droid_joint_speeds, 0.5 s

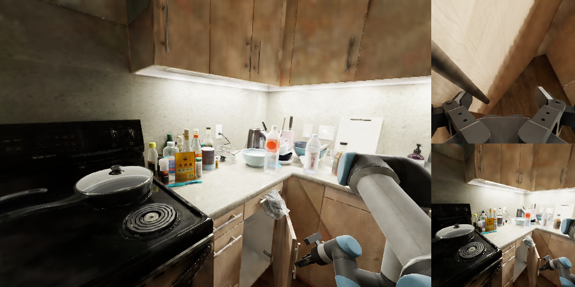R joints -248 -11 107 -212 -63 -41, 443 -435 -329, 57 -20 -80, -34 -94 -1, 85. Camera 278 398 409, 66 -72 -20, -73 -68 2

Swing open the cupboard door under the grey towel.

[-0.38, -0.13, -0.23, 0.94, 0.27, -1.05, 0.00]
